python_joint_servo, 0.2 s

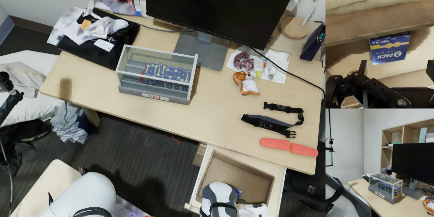R joints -108 55 37 -135 -10 180 -62, 297 -397 -2, 47 10 -88, 13 97 19, 88. Camera 49 -212 1122, 39 17 -90, 40 -92 0
arm.servo_j([-1.885, 0.961, 0.643, -2.348, -0.182, 3.149, -1.084])
arm.gripper.move(0.088)

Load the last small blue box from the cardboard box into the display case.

arm.servo_j([-1.882, 0.992, 0.650, -2.328, -0.200, 3.166, -1.110])
